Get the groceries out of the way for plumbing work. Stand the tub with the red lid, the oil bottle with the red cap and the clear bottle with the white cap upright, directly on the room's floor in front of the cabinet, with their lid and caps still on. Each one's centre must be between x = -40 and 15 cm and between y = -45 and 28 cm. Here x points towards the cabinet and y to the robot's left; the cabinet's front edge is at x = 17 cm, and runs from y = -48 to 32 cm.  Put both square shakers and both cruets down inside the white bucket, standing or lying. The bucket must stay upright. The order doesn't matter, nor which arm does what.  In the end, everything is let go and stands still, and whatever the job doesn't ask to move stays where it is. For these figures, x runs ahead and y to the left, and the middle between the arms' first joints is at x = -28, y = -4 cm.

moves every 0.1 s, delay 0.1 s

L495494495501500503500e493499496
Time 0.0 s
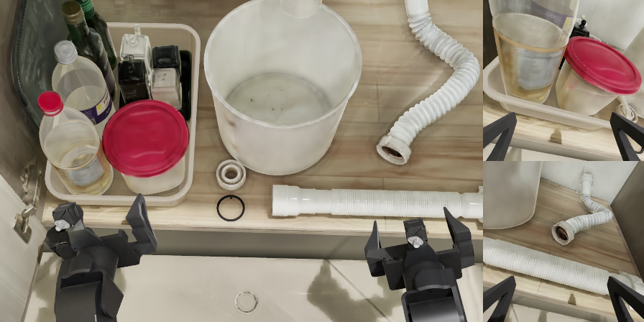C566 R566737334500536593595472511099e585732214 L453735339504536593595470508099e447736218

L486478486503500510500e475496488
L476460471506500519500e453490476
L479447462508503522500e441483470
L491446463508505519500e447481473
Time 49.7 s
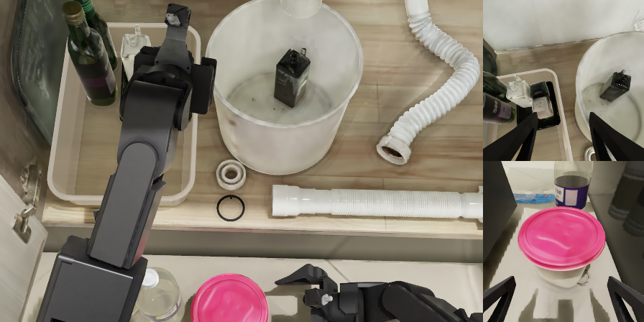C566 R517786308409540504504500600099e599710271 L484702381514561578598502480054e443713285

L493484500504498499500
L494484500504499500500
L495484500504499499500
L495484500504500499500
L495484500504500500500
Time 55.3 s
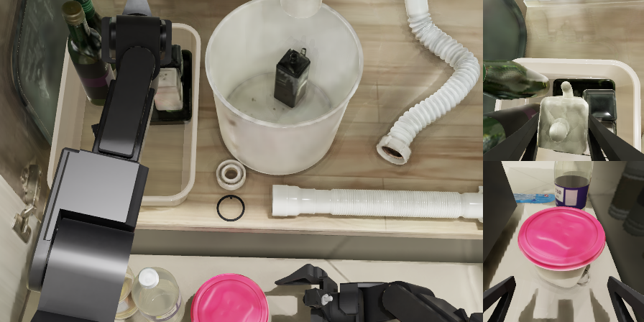C566 R517786308409540504504500600099e599710271 L459725404483583553598517505045e446691303

L496449489512510502490
L500444486514512503490
L505443483515514502490
L510445482515515501490
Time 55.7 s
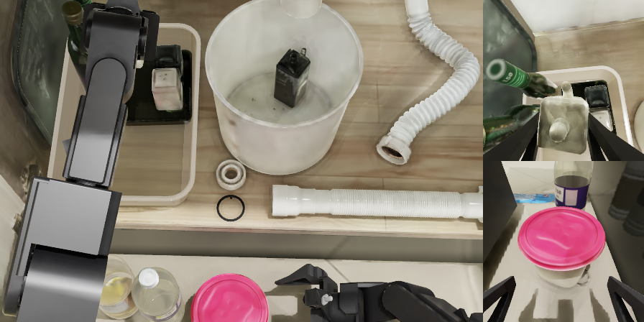C566 R517786308409540504504500600099e599710271 L459707399490575565598519493045e438697298

L517449482514515500490
L524453481513516499490
L522466485510512499490e489500496
L514479489506507500490e491499497
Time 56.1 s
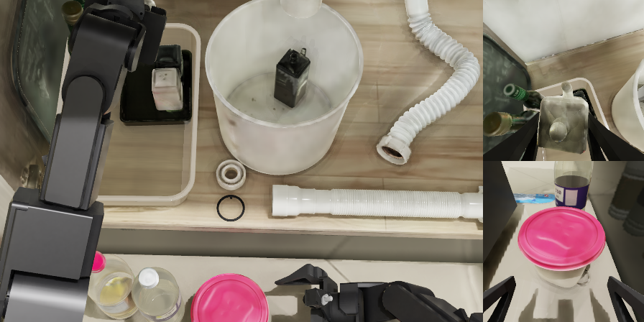C566 R517786308409540504504500600099e599710271 L468690393507565576595519474045e433699295

L508489492504505502490
L508491494503504500490
L507491494503503500490
L506494495502503500490
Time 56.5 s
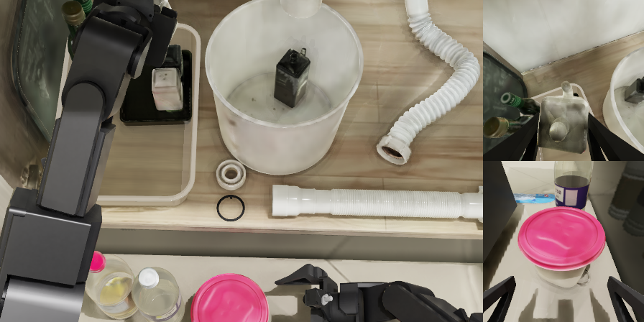C566 R517786308409540504504500600099e599710271 L472686390512561578593521469045e432699295

L507495495502504500490
L506495495502503500490
L506494495502503500490
L506495495502503500490
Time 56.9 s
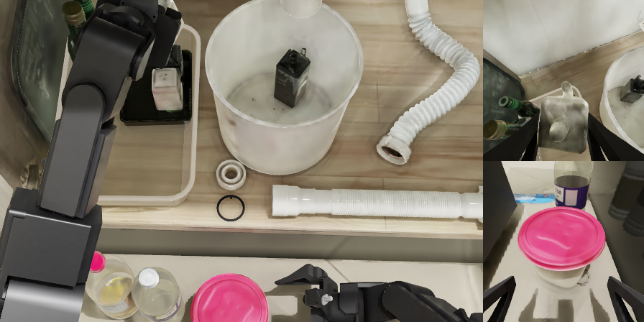C566 R517786308409540504504500600099e599710271 L474684389515560578592521466045e432699295

L504497496
L502498497e493498499
L501499498e493498499
L498498498
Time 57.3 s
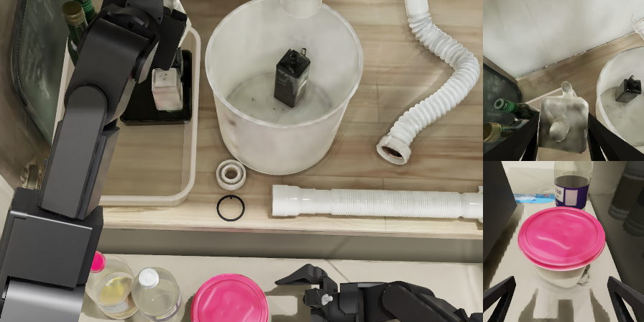C566 R517786308409540504504500600099e599710271 L477684388518560578591520464045e432699295

L494498499
L495498499
L496497499
L499498499
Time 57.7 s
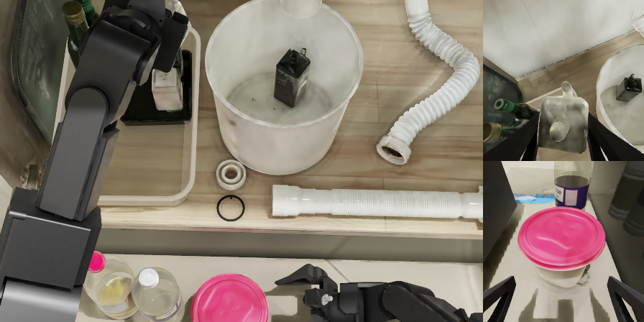C566 R517786308409540504504500600099e599710271 L476684388517560578591522464045e431698295

hold
hold
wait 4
L511496499501504500490
L523492499501508501490
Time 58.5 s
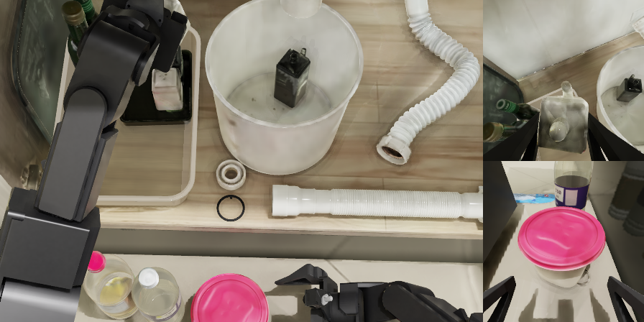C566 R517786308409540504504500600099e599710271 L476683388517559579590522464045e431698295

L535493494501511501490
L542493491501512500490
L548491489501514499490
L536491492501510500490
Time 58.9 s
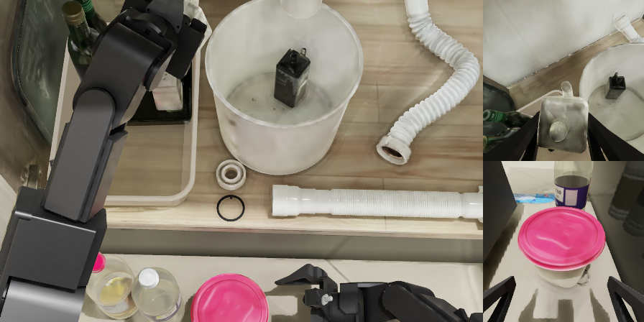C566 R517786308409540504504500600099e599710271 L486683385527559576585522453045e433698295

L533495493501508500490
L537499491500510501490
L545502489498512500490e511493509
L536501492498509500490e508492508
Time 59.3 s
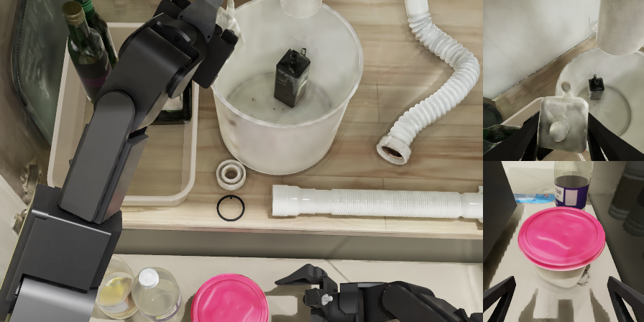C566 R517786308409540504504500600099e599710271 L497684381536560572579522442045e436698297

L530505496499508502490
L532511497497509502490
L540518495495511503490
L533513496496508502490
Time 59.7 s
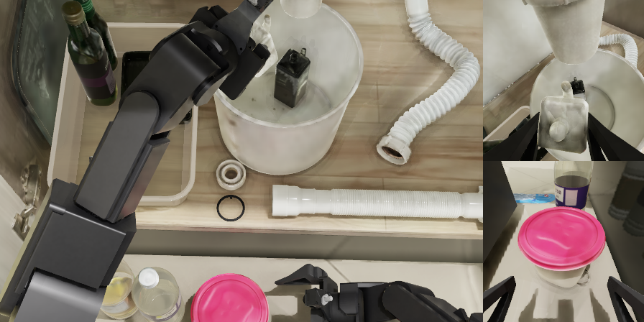C566 R517786308409540504504500600099e599710271 L508687378543562565571522433045e439697298

L527515500496507502490
L525521503496508503490
L528529503495508504490
L524522501496506503490
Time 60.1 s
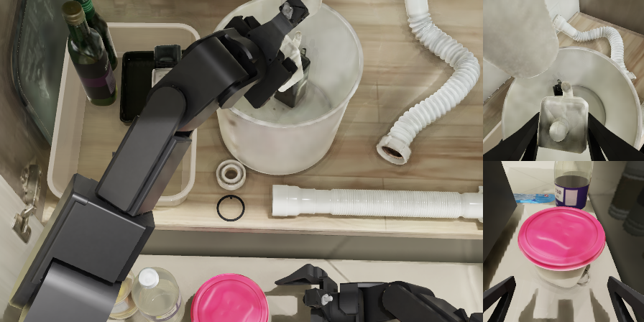C566 R517786308409540504504500600099e599710271 L517695377547566558562522425045e443696300

L521522503497506503490
L519525508497507504490
L519532510496507505490
L519537509496507504490
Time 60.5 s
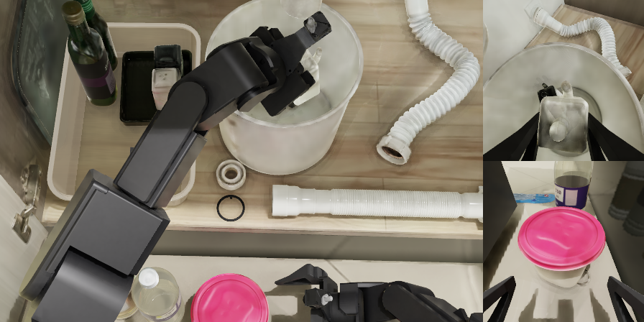C566 R517786308409540504504500600099e599710271 L525704378550570551554521419045e447694302

L516538510497506505490
L510527508497503504490
L508523507497502503490
L511523507499504503490
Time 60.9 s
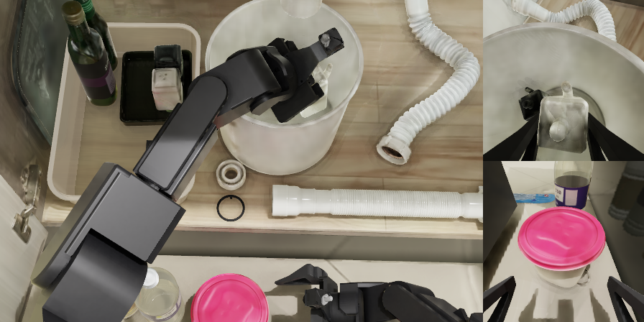C566 R517786308409540504504500600099e599710271 L529717381551573546547520414045e451691304

L510527507498503504490e514483510
L509525506497502503490e514484509
L507519506498502503490
L507515506
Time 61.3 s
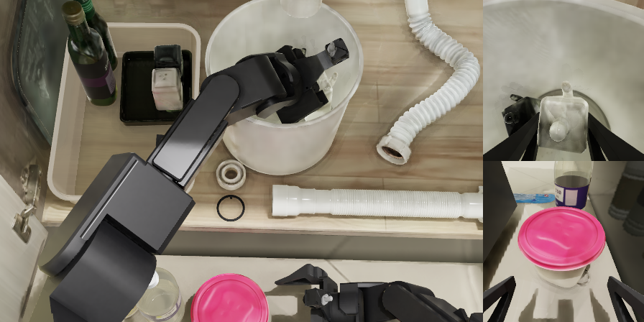C566 R517786308409540504504500600099e599710271 L532726383552574543543520412045e454687306

L506513504
L506513503500501502490
L505507502500501502514
L504501501499501502510
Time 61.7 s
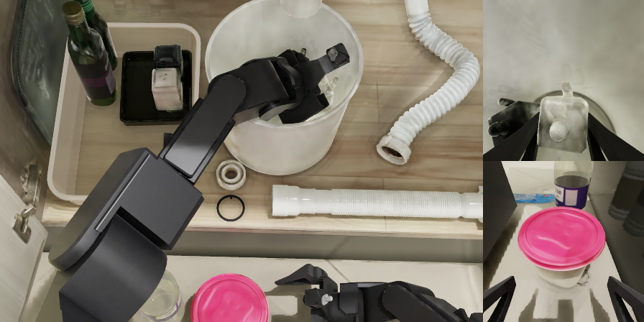C566 R517786308409540504504500600099e599710271 L533731385551575542543520412045e457686307

L504498500500501502510
L504500500
L505502499
L505502498
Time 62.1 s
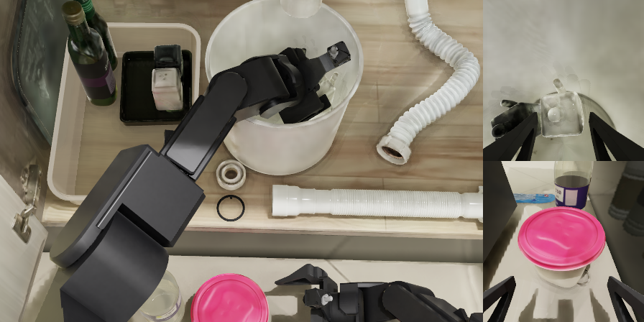C566 R517786308409540504504500600099e599710271 L533731385551575542542521412054e458685308

L499490497499501501500
L493478495500501500500
L490455493500502493500
L484443493498502489500
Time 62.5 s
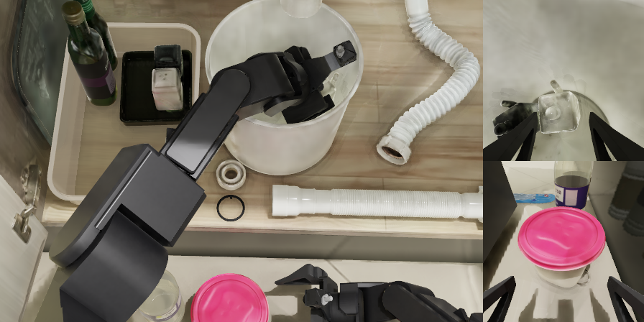C566 R517786308409540504504500600099e599710271 L533726383551576540540519411054e456685307

L479448487498493489500
L480457479497486489500
L488471469498486488500
L488479474499485491500
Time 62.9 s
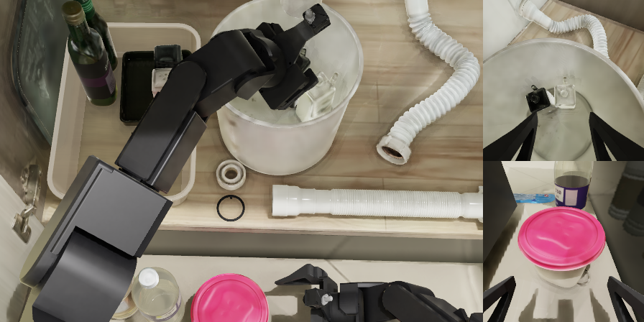C566 R517786308409540504504500600099e599710271 L525707379555572543555508417054e447691303

L483482482501484492500
L477483488502482493500
L471490492502481494500
L468494496503482495500e488515484
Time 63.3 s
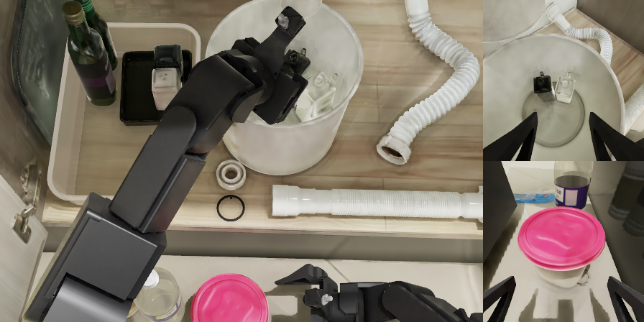C566 R517786308409540504504500600099e599710271 L518700373549567556575501434054e445702296

L464496500503483496500e485510487
L458498504503483499500
L471501501502489499500
L472501503502490499500
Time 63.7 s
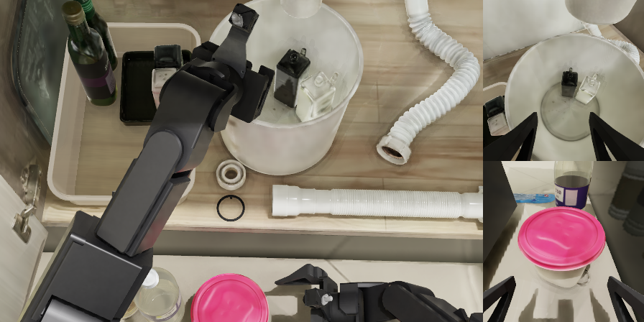C566 R517786308409540504504500600099e599710271 L506698375537563569588499453054e441706291

L465501506503487499500
L461502507503487499500
L475504502501492500500
L481504500500494500500
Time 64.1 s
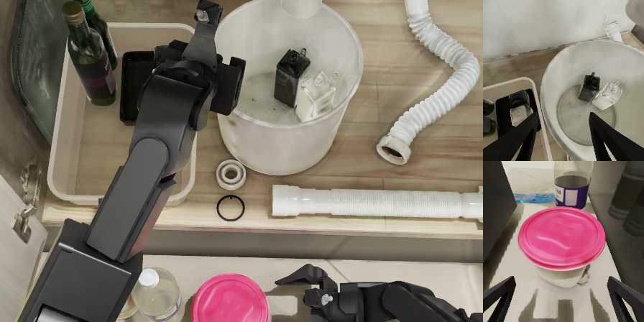C566 R517786308409540504504500600099e599710271 L495697378527559576594500467054e439708289

L481502501501494500500
L478503501501494500500
L479505500500494500500
L482504500500495500500
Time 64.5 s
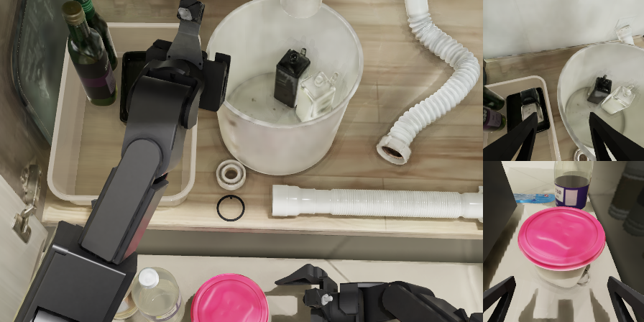C566 R517786308409540504504500600099e599710271 L489697380521558578597500474054e438708289

L486504500500496500500
L486503500501496501500
L486504499500496501500
L486505499500497500500
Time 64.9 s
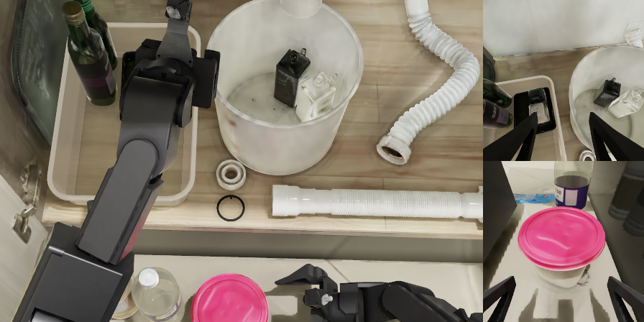C566 R517786308409540504504500600099e599710271 L486697381517558580598500479054e437708288

L486504499500497500500
L489504498
L493504498
L494504498
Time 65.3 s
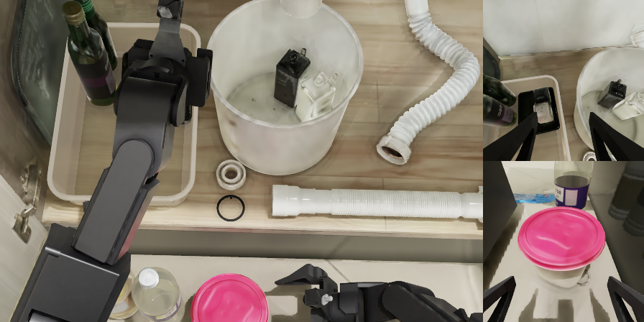C566 R517786308409540504504500600099e599710271 L483697381515557581598500481054e436708288

L494504498
L495504498
L494504498
L495503499
L497501499
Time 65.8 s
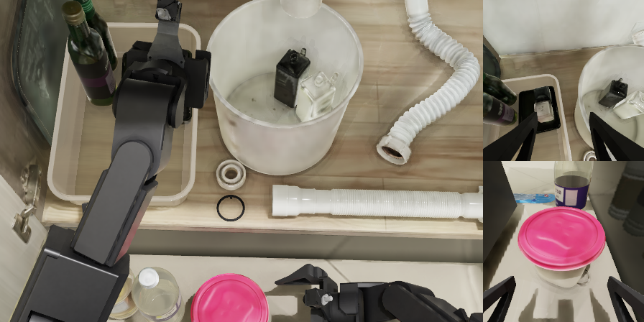C566 R517786308409540504504500600099e599710271 L482697381515558580598500482054e436709287

hold
hold
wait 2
L497504503499498500500e502500501
L489515511494495500500e507499504
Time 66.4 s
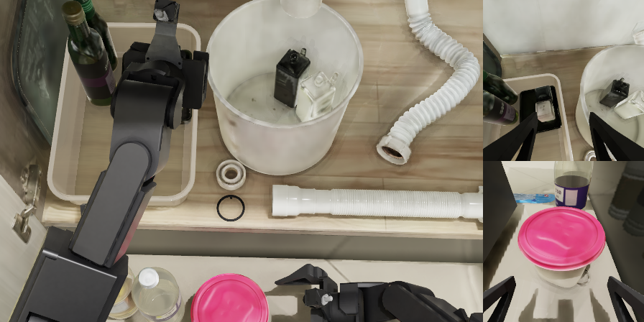C566 R517786308409540504504500600099e599710271 L482697381514557581598500482054e436709287

L482530520487492501500e515497508
L478546525480489500500e523494513
L485552523477489499500e528491517
L490554516476490499500e528489517
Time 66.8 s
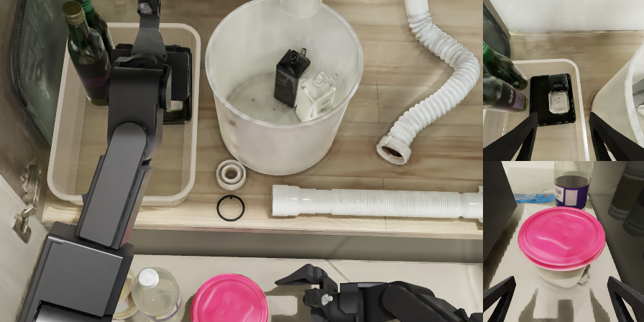C566 R517786308409540504504500600099e599710271 L472711387503571570600501495054e440709289

L497555507476493498500e526490515
L504548501479496498500e522492512
L508530499486498498500e516493509
L508511501494500499500e509495506
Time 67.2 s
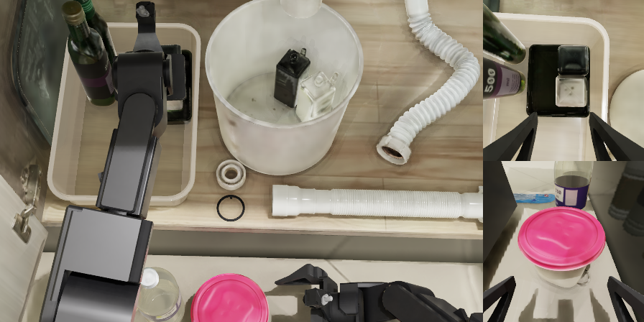C566 R517786308409540504504500600099e599710271 L469730388497588547600501505054e448706292

L507499503
L506495504
L507495504
L507495503
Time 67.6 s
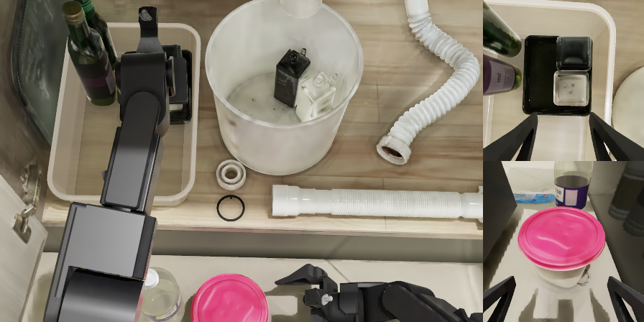C566 R517786308409540504504500600099e599710271 L469732388497590544600501505054e449706293

L506497502
L503499501
hold
hold
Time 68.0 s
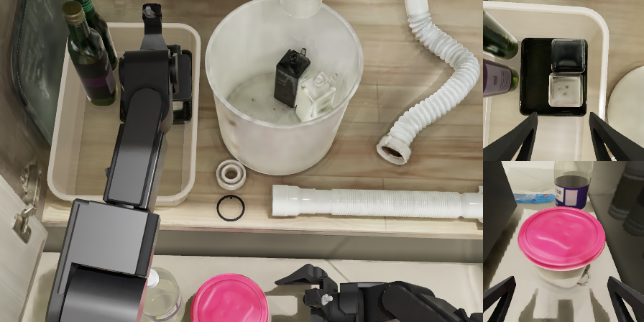C566 R517786308409540504504500600099e599710271 L471732389497590544600501505054e450705294

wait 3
L501507505
L501515509500501499500
L501523510
L500528509
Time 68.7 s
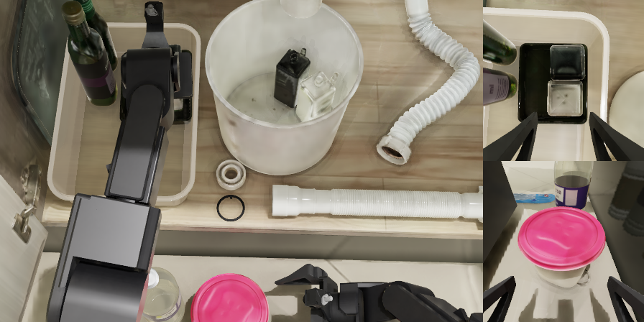C566 R517786308409540504504500600099e599710271 L471734392497589546600501504054e451704295

L501525506
L502520504
L501513503
L501509502
